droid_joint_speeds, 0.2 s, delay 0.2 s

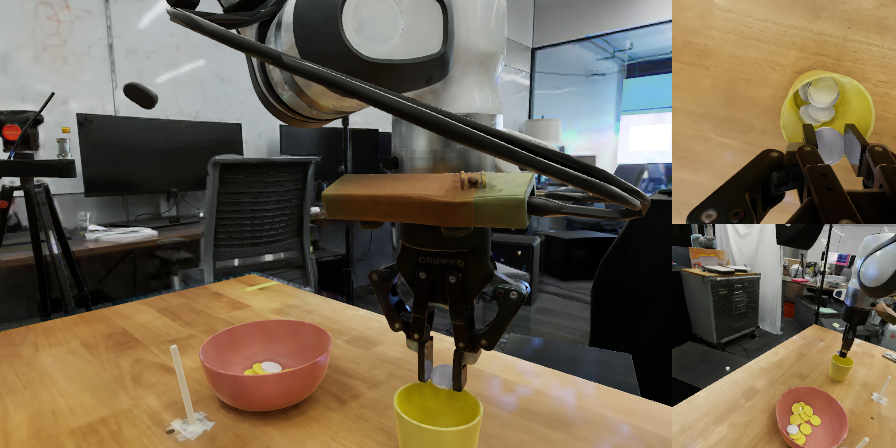R joints -3 24 -11 -121 7 145 -37, 566 -141 113, 1 -1 -100, -31 95 -1, 28. Camera 270 -352 296, 63 76 -14, 77 -64 -2

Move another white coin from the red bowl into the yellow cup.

[0.00, 0.01, 0.00, 0.00, 0.01, 0.00, -0.01, 1.00]
